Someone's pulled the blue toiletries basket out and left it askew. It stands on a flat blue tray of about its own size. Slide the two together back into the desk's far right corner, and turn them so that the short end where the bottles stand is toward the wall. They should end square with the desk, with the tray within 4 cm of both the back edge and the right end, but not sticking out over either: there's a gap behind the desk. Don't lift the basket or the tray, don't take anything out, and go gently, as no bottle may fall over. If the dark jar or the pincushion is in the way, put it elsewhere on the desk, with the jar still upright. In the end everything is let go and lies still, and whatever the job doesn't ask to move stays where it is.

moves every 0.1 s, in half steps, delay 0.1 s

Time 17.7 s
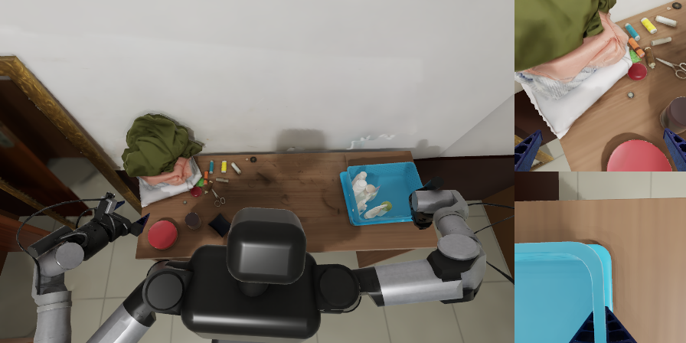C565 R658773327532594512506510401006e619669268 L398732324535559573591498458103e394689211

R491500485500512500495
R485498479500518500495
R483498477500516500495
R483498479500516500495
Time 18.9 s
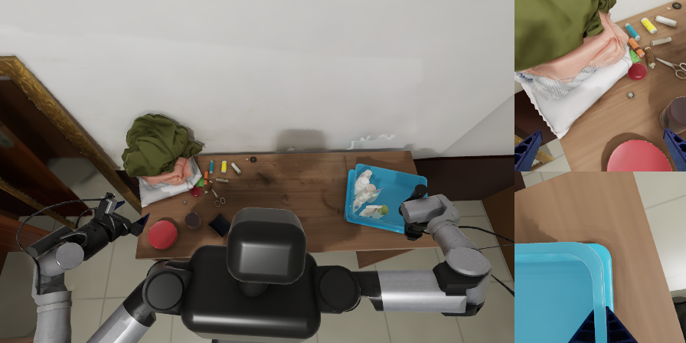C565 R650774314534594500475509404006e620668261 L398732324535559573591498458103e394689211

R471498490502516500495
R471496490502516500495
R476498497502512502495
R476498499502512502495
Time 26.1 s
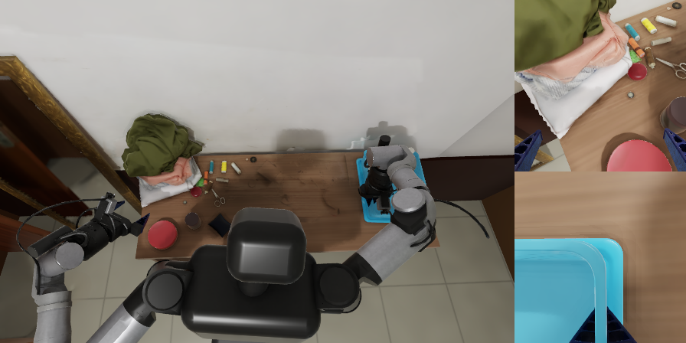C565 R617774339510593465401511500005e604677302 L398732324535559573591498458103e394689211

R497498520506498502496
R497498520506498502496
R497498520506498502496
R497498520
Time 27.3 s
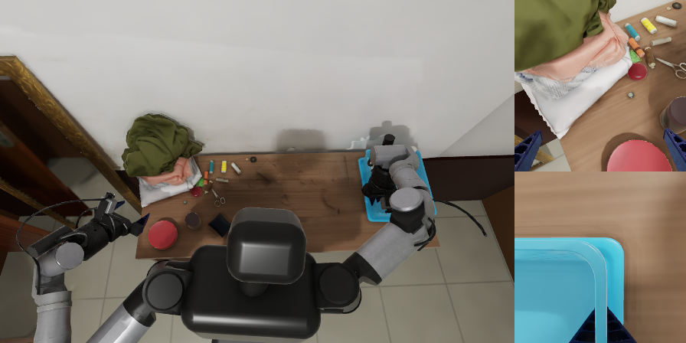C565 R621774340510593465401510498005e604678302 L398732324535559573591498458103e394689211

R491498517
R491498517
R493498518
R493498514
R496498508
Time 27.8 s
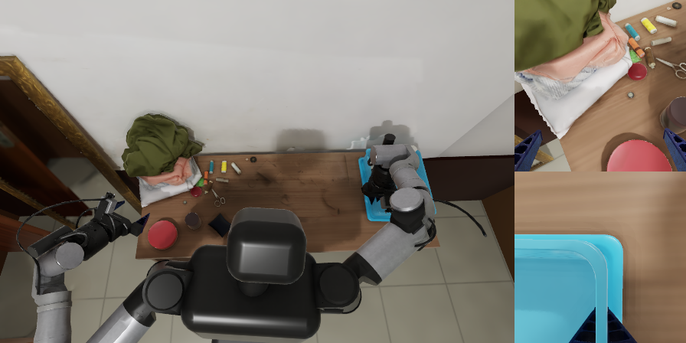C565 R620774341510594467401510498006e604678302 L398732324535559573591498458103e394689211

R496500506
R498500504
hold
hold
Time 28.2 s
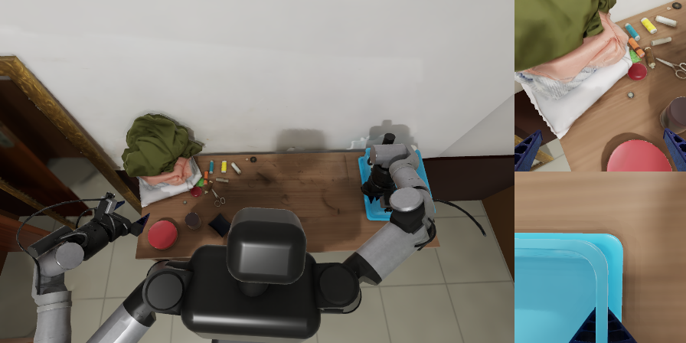C565 R620774342510594467400509498006e603678302 L398732324535559573591498458103e394689211

hold
R502500500
R504500502500496500495
R506500502
R506500500
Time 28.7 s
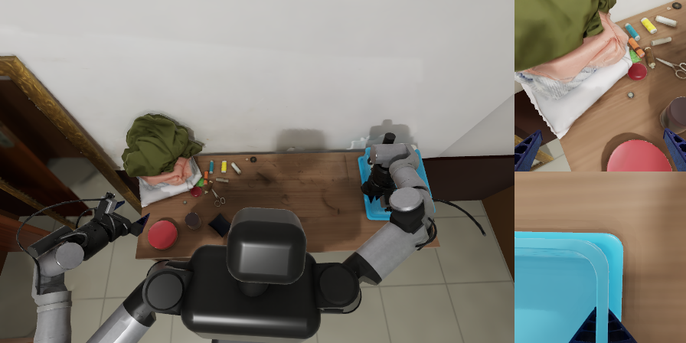C565 R620774343510594468400509496006e603678303 L398732324535559573591498458103e394689211

R508500498498498498495
R510500499498496498495
R510500499
R510500497498496498495
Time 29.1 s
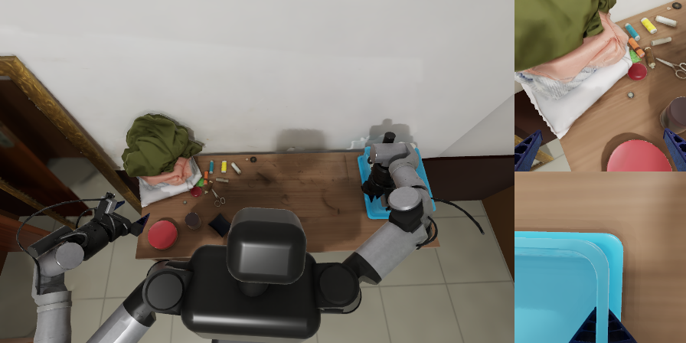C565 R621774343511594468401509494006e603678303 L398732324535559573591498458103e394689211

R510500497
R508500496
R506500494
R504500494
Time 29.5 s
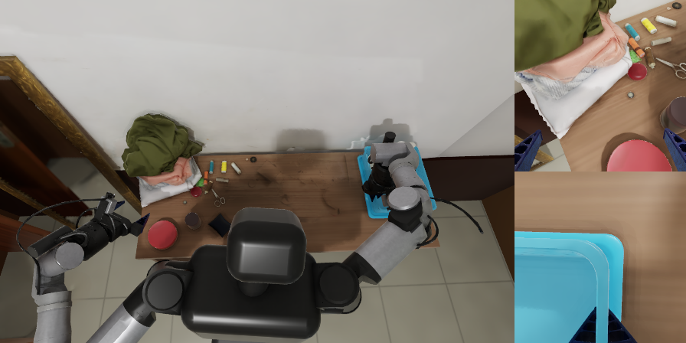C565 R621773344512594468401510492006e603679303 L398732324535559573591498458103e394689211

R504500494
R504500494
R504500494
R504500494
R504500496
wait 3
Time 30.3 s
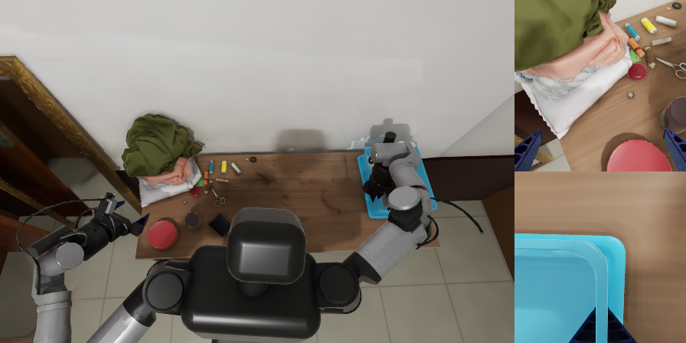C565 R622773343512594468401510492006e603679303 L398732324535559573591498458103e394689211

hold
R500502500500498500521
R500502500500498500521
R500500500500500500515
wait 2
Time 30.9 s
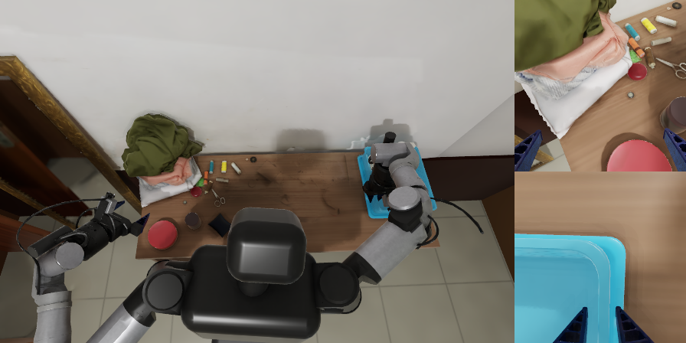C565 R622773343512594468401510492025e603678303 L398732324535559573591498458103e394689211

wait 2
R500488500
R500476500
R500470502
R500470500502500500506
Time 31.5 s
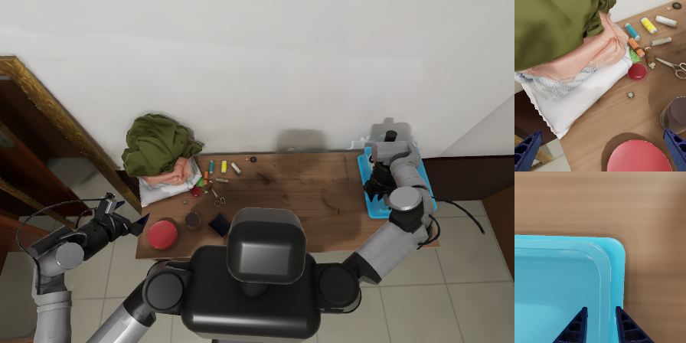C565 R622770343512594468401510492025e603677303 L398732324535559573591498458103e394689211

R500470500502500500506
R500470500
R500470502
R500470502
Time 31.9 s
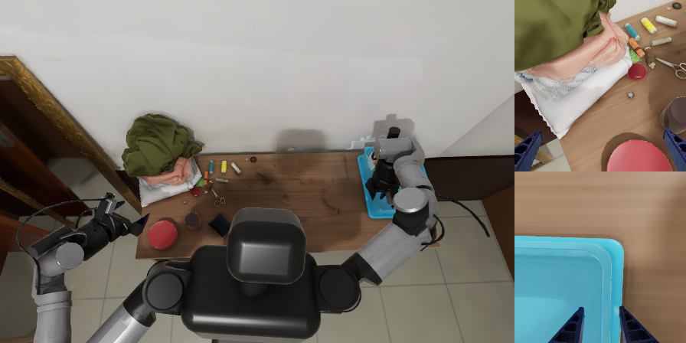C565 R622765343512594468401510492031e604674301 L398732324535559573591498458103e394689211

R500468502
R500468500
R500470502506500504521
R498470504514498507521
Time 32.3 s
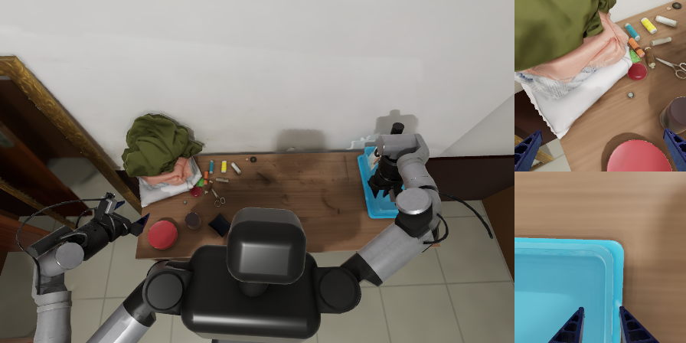C565 R622759343512594469401510492036e604671299 L398732324535559573591498458103e394689211

R498470504516498507511
R496470504516498507500
R496474504514500507500
R498474504514500507521
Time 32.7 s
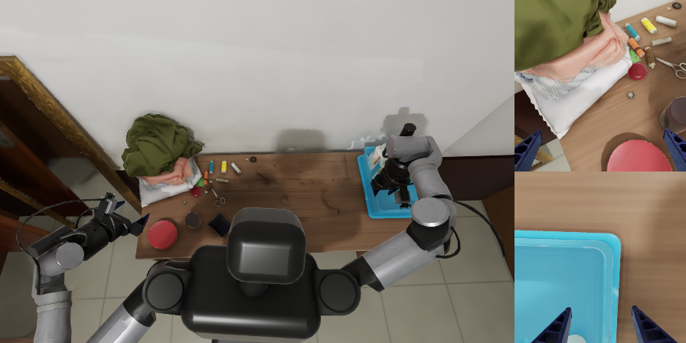C565 R622753343507597478400506492051e609667292 L398732324535559573591498458103e394689211

R496472506516498507521
R496468504518498507511
R496468504516498507500
R498474504514498507500
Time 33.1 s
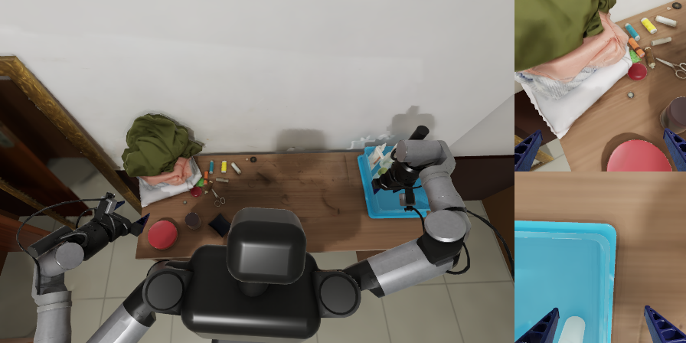C565 R622747343503599488400502492072e612665284 L398732324535559573591498458103e394689211

R498486504508498504500
R498496502
R496498504
R496498504
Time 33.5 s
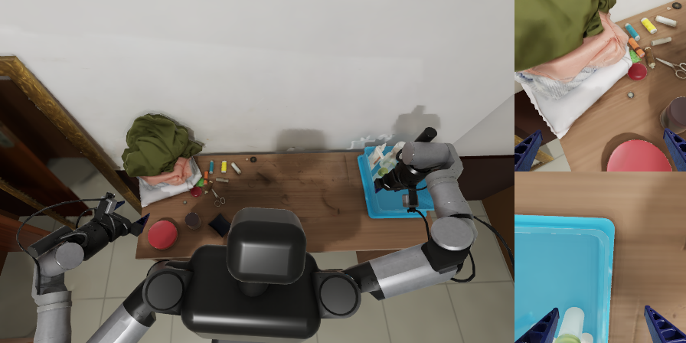C565 R622745343501600492400500492072e614664280 L398732324535559573591498458103e394689211

R498498504
R498498504
hold
hold
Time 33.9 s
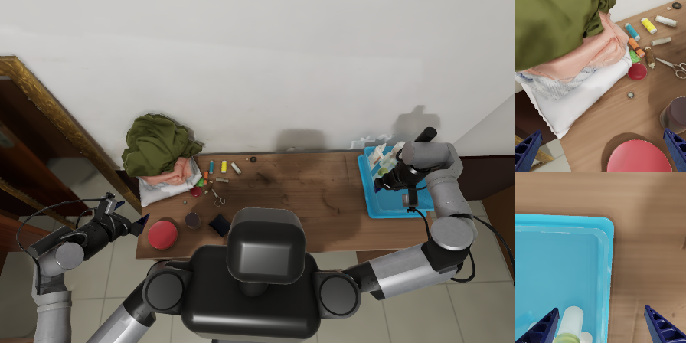C565 R622745343501600493400500491072e614664281 L398732324535559573591498458103e394689211

hold
hold
hold
hold
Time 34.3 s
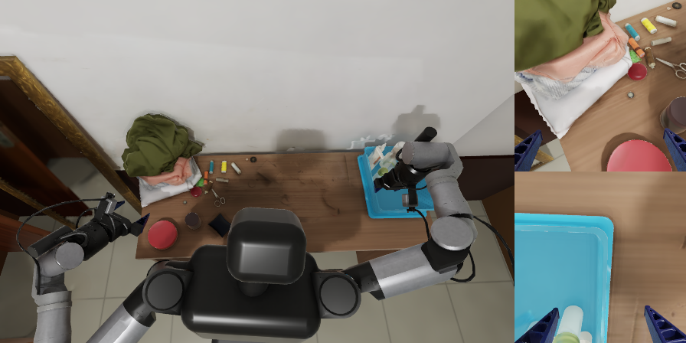C565 R622745344501600493400500491072e614664281 L398732324535559573591498458103e394689211

hold
hold
hold
hold
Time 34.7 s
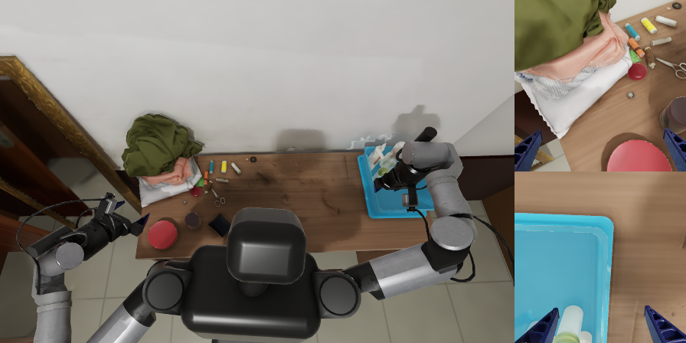C565 R622745344501600493400500491072e614664281 L398732324535559573591498458103e394689211

done
